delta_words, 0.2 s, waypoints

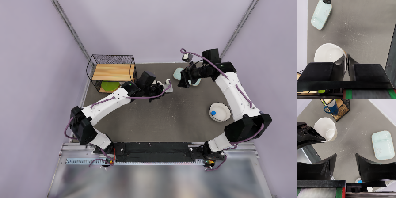R 178 595 451, -66 64 39, 61 17 77, 69. L 41 658 388, 68 69 25, 13 23 -97, 9. Camera 854, -3 87 49, 100 3 0

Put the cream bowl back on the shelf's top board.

R right 37 up 8 near 28 tipaway 3 cw 9 open 22 L left 47 down 9 tipnear 2 ccw 1 tipleft 2 close 9
